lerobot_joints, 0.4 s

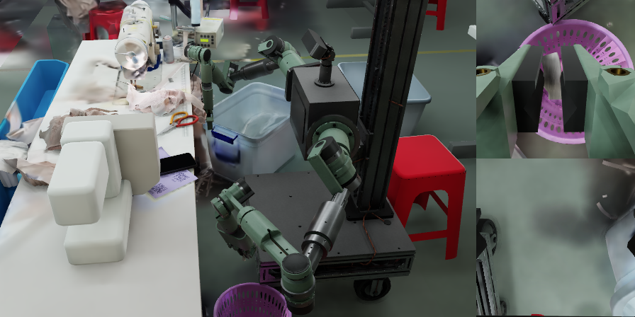R joints 131 -51 -85 -113 74 141 49, 331 -441 -247, -1 3 -100, 2 -100 -3, 75. L joints 34 22 -30 -124 -106 72 66, 263 366 -254, -26 -36 -90, -79 62 -2, 10. Camera 406 1498 892, -9 -82 -56, -99 11 0
{"right_j1.pos": 130.7, "right_j2.pos": -50.8, "right_j3.pos": -85.4, "right_j4.pos": -112.8, "right_j5.pos": 74.3, "right_j6.pos": 141.4, "right_j7.pos": 49.2, "right_grip.pos": 100, "left_j1.pos": 34.0, "left_j2.pos": 21.9, "left_j3.pos": -29.9, "left_j4.pos": -124.3, "left_j5.pos": -106.3, "left_j6.pos": 72.1, "left_j7.pos": 66.3, "left_grip.pos": 13}

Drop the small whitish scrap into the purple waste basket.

{"right_j1.pos": 130.7, "right_j2.pos": -50.8, "right_j3.pos": -85.4, "right_j4.pos": -112.8, "right_j5.pos": 74.3, "right_j6.pos": 141.4, "right_j7.pos": 49.2, "right_grip.pos": 100, "left_j1.pos": 39.3, "left_j2.pos": 19.8, "left_j3.pos": -27.4, "left_j4.pos": -125.6, "left_j5.pos": -103.3, "left_j6.pos": 68.4, "left_j7.pos": 69.4, "left_grip.pos": 0}
